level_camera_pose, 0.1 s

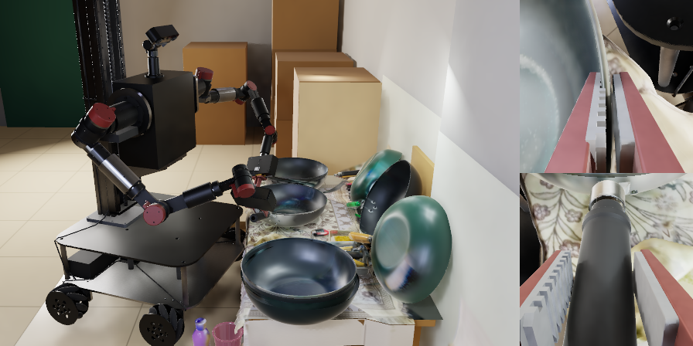R 6 779 1717, 24 77 60, 92 2 -39, 28. L -19 829 2046, -22 73 -64, -76 29 59, 3. Camera 909, 0 34 94, 100 0 0
R502695679524577560592502461028 L495707762478573436424529559003

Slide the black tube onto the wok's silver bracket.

R502695681524577560592502461000 L496707762478573436424528558000
